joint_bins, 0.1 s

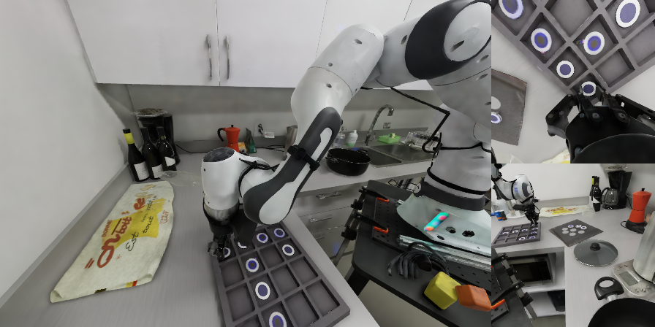R joints 31 54 9 -92 -14 145 33, 521 431 22, 0 0 -100, -25 97 0, 35. Camera 299 654 498, 49 -74 -46, -83 -56 2

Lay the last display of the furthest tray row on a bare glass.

121 121 128 121 129 128 121 0
